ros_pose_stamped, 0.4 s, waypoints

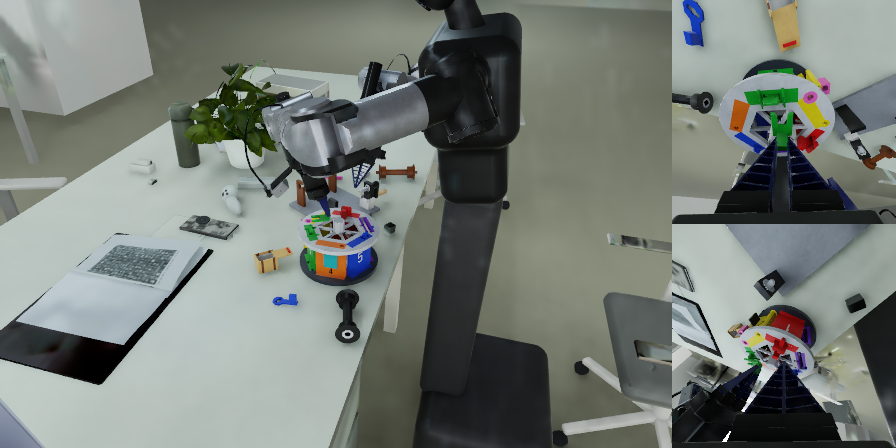R 252 -7 177, 14 45 -88, -90 -32 -30, 0. L 295 119 155, -22 -11 -97, 46 -89 -1, 15. Camera -52 1177 834, 25 -80 -54, -96 -29 0
right_pose: {position: {x: 0.2521, y: -0.0065, z: 0.1769}, orientation: {x: -0.809, y: 0.536, z: 0.068, w: 0.231}}
right_gripper: {position: 0.0000}
left_pose: {position: {x: 0.2949, y: 0.1191, z: 0.1547}, orientation: {x: 0.963, y: 0.237, z: -0.123, w: 0.027}}
left_gripper: {position: 0.0155}

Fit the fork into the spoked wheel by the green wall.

right_pose: {position: {x: 0.2020, y: 0.0955, z: 0.1552}, orientation: {x: -0.778, y: 0.526, z: 0.106, w: 0.328}}
left_pose: {position: {x: 0.2859, y: 0.1273, z: 0.1542}, orientation: {x: 0.953, y: 0.272, z: -0.128, w: 0.035}}
left_gripper: {position: 0.0000}
